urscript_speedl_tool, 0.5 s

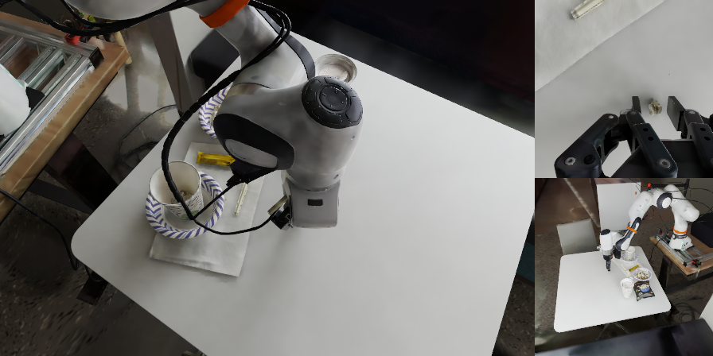R 64 631 241, -2 100 0, 71 2 70, 36. Camera 653, 1 89 46, 100 -1 0

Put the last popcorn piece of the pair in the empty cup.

speedl(in_tool([-0.001, 0.000, 0.001, 0.00, 0.00, 0.00]), a=5)
rq_move(151)
